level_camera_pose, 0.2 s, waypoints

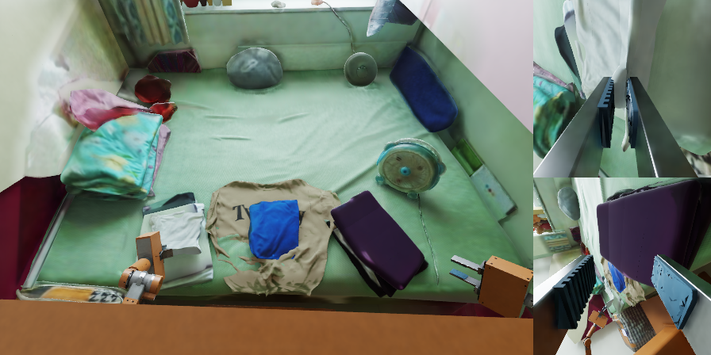R 589 802 259, -54 49 68, 21 87 -46, 46. L -382 889 349, -10 81 58, 13 58 -80, 9. Base. Camera 1015, 0 79 61, 100 1 0
R647700315446549568521587454046 L405722337490581558513558420009 B500500500

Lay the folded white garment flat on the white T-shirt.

R647700315446549568521587455046 L405724336490581557513558420000
